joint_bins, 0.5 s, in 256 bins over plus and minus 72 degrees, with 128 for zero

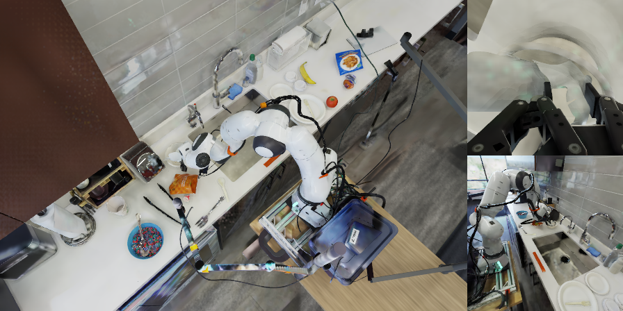R joints 28 34 2 -111 -90 164 69, 594 355 239, 59 4 -80, -56 74 -38, 39. Camera -145 622 1713, 34 -30 -89, -65 -76 0

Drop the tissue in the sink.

129 129 129 130 130 126 127 12
